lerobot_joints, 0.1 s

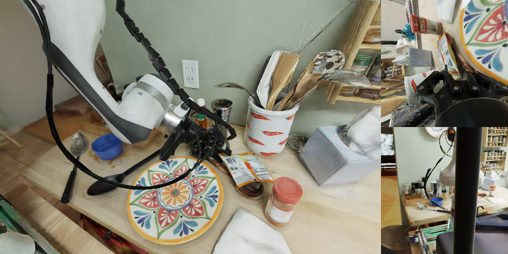R joints -29 24 3 -129 -107 137 57, 487 -365 45, 16 -81 -57, -12 56 -82, 40. Camera 108 -494 449, 68 43 -59, 48 -87 -8
{"j1.pos": -29.1, "j2.pos": 23.8, "j3.pos": 3.2, "j4.pos": -128.7, "j5.pos": -107.3, "j6.pos": 137.0, "j7.pos": 57.0, "grip.pos": 46}

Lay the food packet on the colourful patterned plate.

{"j1.pos": -28.9, "j2.pos": 24.8, "j3.pos": 3.3, "j4.pos": -128.2, "j5.pos": -109.0, "j6.pos": 136.5, "j7.pos": 58.2, "grip.pos": 45}
